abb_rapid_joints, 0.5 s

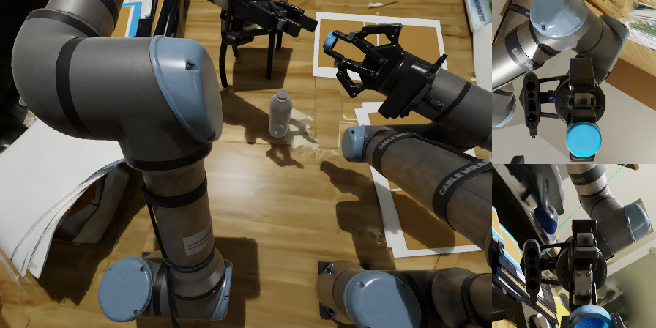R joints -86 -97 -133 51 142 -60, 459 -140 392, 56 83 0, 41 -28 87, 30. L joints -89 -126 -58 -177 35 -30, 494 -92 390, -56 -83 0, 72 -48 -50, 88. Camera 80 -5 757, 34 5 -94, 5 -100 -3
T_ROB_R: MoveAbsJ [-86.4,-97.4,-133.4,50.9,142.4,-59.8], vmax, fine, tool0;
T_ROB_R: g_MoveTo 29.7;
T_ROB_L: MoveAbsJ [-88.8,-125.9,-57.7,-176.6,35.2,-30.1], vmax, fine, tool0;
T_ROB_L: g_MoveTo 87.6;

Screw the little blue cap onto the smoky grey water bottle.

T_ROB_R: g_MoveTo 0.5;
T_ROB_L: MoveAbsJ [-89.0,-126.1,-57.5,-176.9,35.0,-30.0], vmax, fine, tool0;
T_ROB_L: g_MoveTo 83.5;
